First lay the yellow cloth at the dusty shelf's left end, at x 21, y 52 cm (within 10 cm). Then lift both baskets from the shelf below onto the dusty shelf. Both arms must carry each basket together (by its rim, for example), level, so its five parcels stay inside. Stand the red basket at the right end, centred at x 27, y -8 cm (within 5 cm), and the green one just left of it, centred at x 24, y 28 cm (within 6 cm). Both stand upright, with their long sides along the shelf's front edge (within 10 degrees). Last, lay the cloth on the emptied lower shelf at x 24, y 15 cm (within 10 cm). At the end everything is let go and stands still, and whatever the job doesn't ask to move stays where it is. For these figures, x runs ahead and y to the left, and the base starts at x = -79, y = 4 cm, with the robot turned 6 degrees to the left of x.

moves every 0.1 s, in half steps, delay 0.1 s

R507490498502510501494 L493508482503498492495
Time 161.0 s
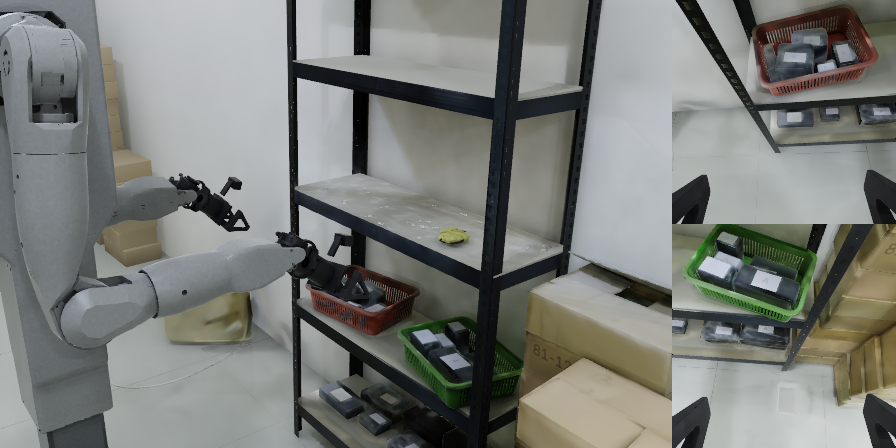C520 R515672608567563540561486422089e390640524 L434671722558562552558513420089e316640624 E500547

R513480490502518504494 L484520465508496486495
R518470493504524505489 L475536444507496480490
R520460497505526504492 L470544433507494480493
R520460497508528503488 L469542434508494479489
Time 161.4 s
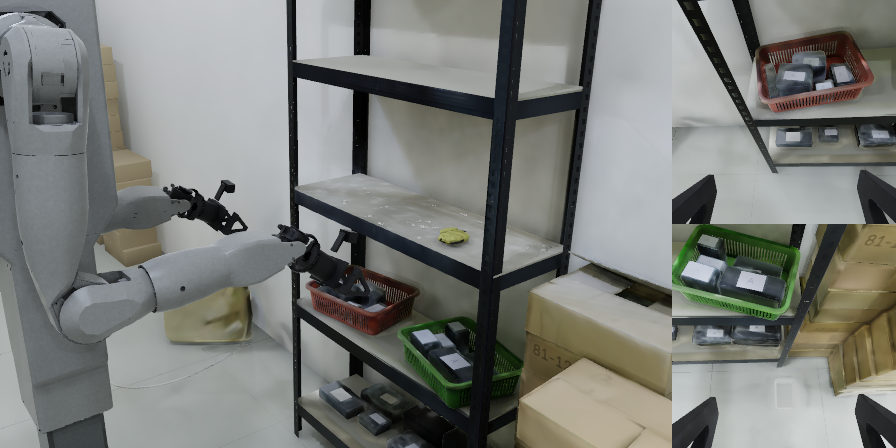C520 R518668605571564530549487414075e387640532 L432672715564549559563510423077e313639615 E500547

R517464498508528503492 L472540437510494480493
R517466498506528505488 L474538438510494480489
R517466498506528505492e506494552 L471540438510492480493e461490456
R520462500508526503488e512494544 L472540437513492480489e461490466
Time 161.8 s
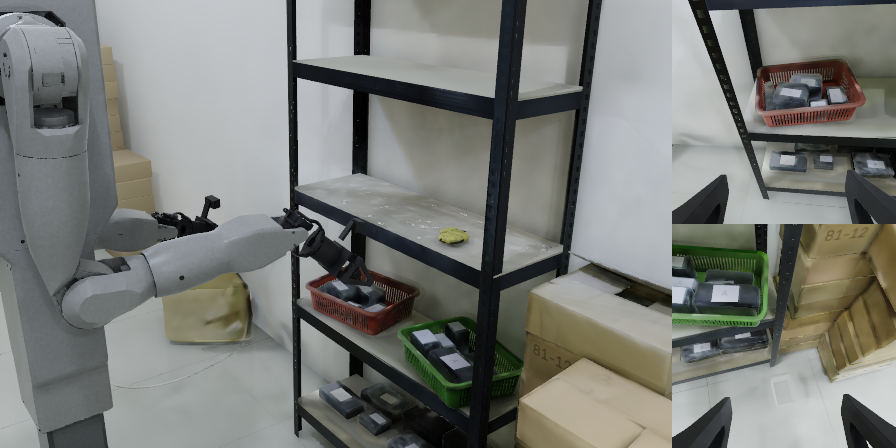C520 R522661604574565518529493405059e385639546 L428676704567531567569505428063e307638603 E500547

R522462494506524502493 L472540437512496481493
R518476489503518502500 L475530466507496490500
R508480503506514502492e514498515 L479526472506496492493
R508482503504514501492e518500503 L487518468510496490493e481496498
